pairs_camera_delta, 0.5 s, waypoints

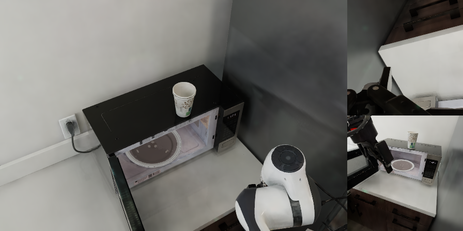R 300 241 1027, 15 43 89, -97 22 6, 88. Camera 1253, 0 -70 -71

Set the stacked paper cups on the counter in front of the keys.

position x=-70 y=-7 z=+23 rotation rx=-4.1 ry=-6.2 rz=+35.8
